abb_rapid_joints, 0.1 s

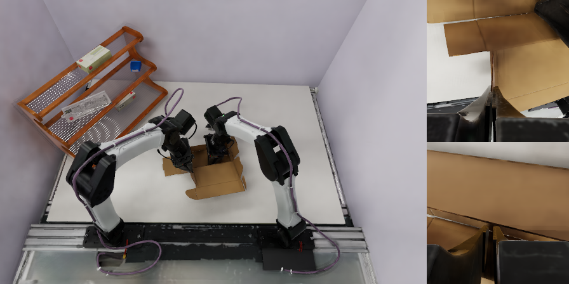R joints 34 123 89 -50 -17 24, 294 -30 18, -7 31 -95, 17 -93 -32, 8. L joints -37 99 73 -52 13 -55, 229 46 93, 3 -31 -95, 28 -91 31, 1. Camera -184 1 969, 52 -4 -85, 0 -100 5
T_ROB_R: MoveAbsJ [34.0,123.3,89.5,-49.6,-17.3,24.0], vmax, fine, tool0;
T_ROB_R: g_MoveTo 8.5;
T_ROB_L: MoveAbsJ [-37.0,99.5,73.4,-51.8,12.6,-54.8], vmax, fine, tool0;
T_ROB_L: g_MoveTo 1.5;

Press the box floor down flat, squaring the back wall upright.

T_ROB_R: MoveAbsJ [35.6,124.5,89.2,-52.2,-19.8,23.2], vmax, fine, tool0;
T_ROB_R: g_MoveTo 7.5;
T_ROB_L: MoveAbsJ [-37.5,98.6,71.8,-49.0,11.8,-55.2], vmax, fine, tool0;
T_ROB_L: g_MoveTo 0.0;
